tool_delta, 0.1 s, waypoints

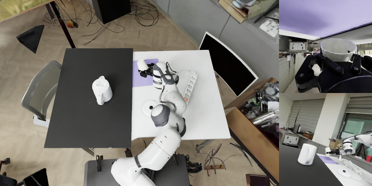R 20 1262 869, -68 42 60, -68 -5 -73, 80. Camera 1359, 0 89 45, 100 0 0

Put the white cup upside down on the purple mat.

R519494533500501495499
